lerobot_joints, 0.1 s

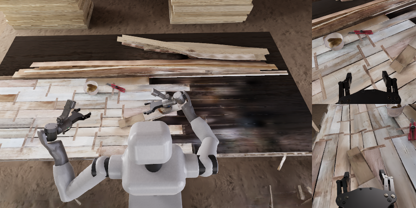R joints 38 22 -38 -78 18 29 66, 444 55 123, -3 89 -45, 99 -5 -16, 72. L joints 24 44 -57 -118 -16 59 -69, 367 432 236, 75 -31 -58, -39 -92 -1, 72. Camera -151 -12 1224, 50 -1 -87, -2 -100 0
{"right_j1.pos": 38.1, "right_j2.pos": 22.2, "right_j3.pos": -38.4, "right_j4.pos": -77.8, "right_j5.pos": 17.5, "right_j6.pos": 28.8, "right_j7.pos": 66.2, "right_grip.pos": 100, "left_j1.pos": 23.8, "left_j2.pos": 44.0, "left_j3.pos": -56.6, "left_j4.pos": -118.4, "left_j5.pos": -15.6, "left_j6.pos": 58.8, "left_j7.pos": -69.1, "left_grip.pos": 100}

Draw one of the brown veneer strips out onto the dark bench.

{"right_j1.pos": 46.0, "right_j2.pos": 19.3, "right_j3.pos": -49.8, "right_j4.pos": -72.8, "right_j5.pos": 16.8, "right_j6.pos": 25.9, "right_j7.pos": 66.5, "right_grip.pos": 100, "left_j1.pos": 23.8, "left_j2.pos": 44.0, "left_j3.pos": -56.6, "left_j4.pos": -118.4, "left_j5.pos": -15.6, "left_j6.pos": 58.8, "left_j7.pos": -69.1, "left_grip.pos": 100}
